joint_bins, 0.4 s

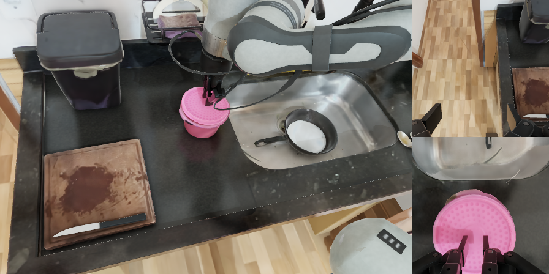R joints 115 -56 -98 -122 -63 114 138, 545 -216 287, 0 1 -100, -100 0 0, 23. L joints 6 -62 4 -162 1 126 9, 346 361 542, 45 1 -89, -2 -100 -2, 88. Camera 71 -3 864, 51 -25 -83, -26 -96 13

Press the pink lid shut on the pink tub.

133 124 119 129 122 132 130 69 128 128 128 128 128 128 128 254
